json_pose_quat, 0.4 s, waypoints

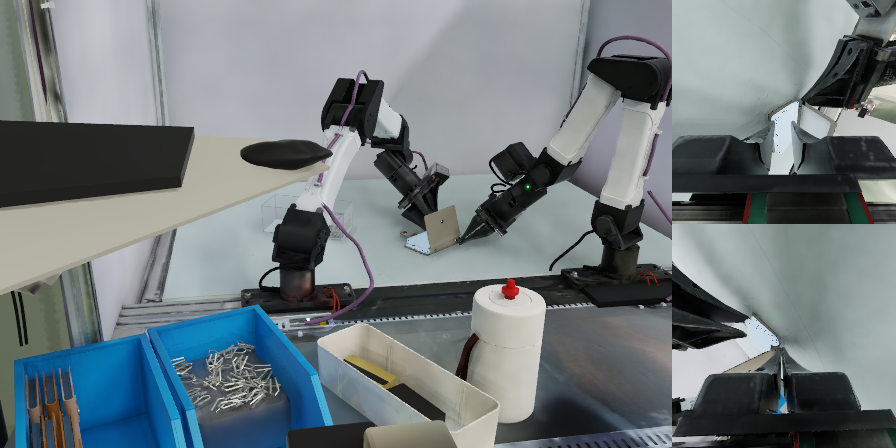R 225 -80 18, 45 53 -72, -47 -54 -70, 0. L 290 -27 32, -44 -62 -65, -56 -38 74, 23. Camera -1033 393 534, 93 -14 -35, -15 -99 0
{"right": {"position": [0.225, -0.080, 0.018], "rotation": [0.353, -0.869, 0.322, -0.129], "gripper": 0.000}, "left": {"position": [0.290, -0.027, 0.032], "rotation": [0.412, 0.826, -0.376, -0.079], "gripper": 0.023}}

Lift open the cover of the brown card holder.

{"right": {"rotation": [0.352, -0.869, 0.323, -0.127]}, "left": {"position": [0.273, -0.037, 0.054], "rotation": [0.408, 0.827, -0.377, -0.086]}}
